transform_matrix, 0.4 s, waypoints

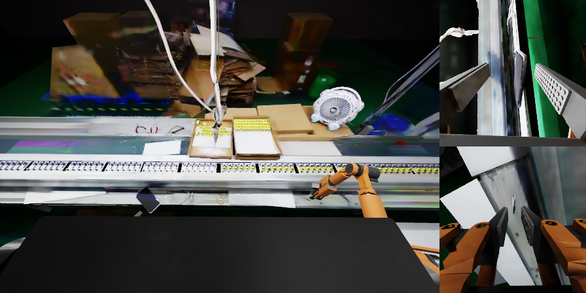R 372 -556 59, 1 1 -100, 93 -36 1, 21. L 268 434 19, 83 -53 -17, -14 9 -99, 68. Base. Camera 55 -2 936, 61 0 -79, 0 -100 1
right matrix: 0.358 0.934 0.011 0.372 0.934 -0.358 0.007 -0.556 0.011 0.008 -1.000 0.059; gripper: 0.021
left matrix: -0.537 -0.144 0.831 0.268 -0.843 0.091 -0.530 0.434 0.001 -0.985 -0.171 0.019; gripper: 0.068
base: 0.000 0.000 0.000

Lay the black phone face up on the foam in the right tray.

right matrix: 0.318 0.948 0.002 0.372 0.948 -0.318 0.006 -0.556 0.007 -0.001 -1.000 0.041; gripper: 0.020
left matrix: -0.552 -0.131 0.824 0.268 -0.834 0.085 -0.545 0.432 0.002 -0.988 -0.156 0.013; gripper: 0.070
